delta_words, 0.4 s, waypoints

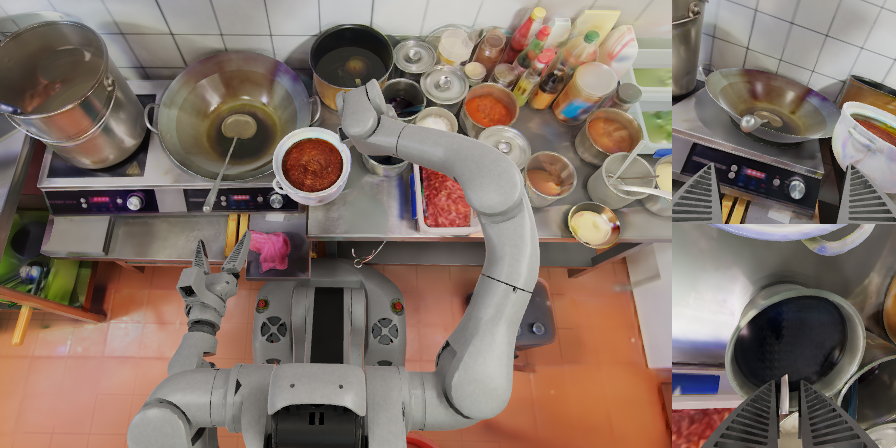R 155 1026 613, 33 90 29, -23 -22 95, 20. L -279 1042 345, 2 35 93, 95 -30 9, 119. Camera 1405, 0 94 35, 100 0 0

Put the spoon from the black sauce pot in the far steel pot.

R right 17 down 64 away 16 tipaway 0 open 2 L close 1
